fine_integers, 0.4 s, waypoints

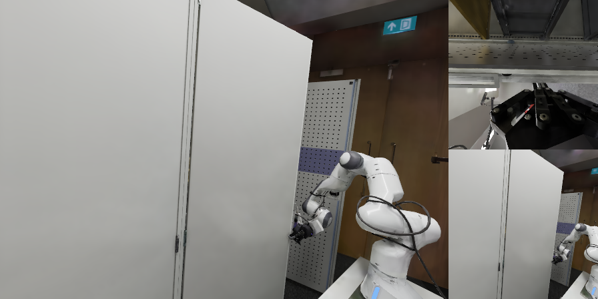R 384 83 142, 6 100 0, 2 0 -100, 0. Camera -131 963 686, 81 -58 -8, -58 -81 7
38414,8321,14179,-15726,309,-586,22

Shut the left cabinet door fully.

49399,8932,14091,-15566,2298,-2180,0
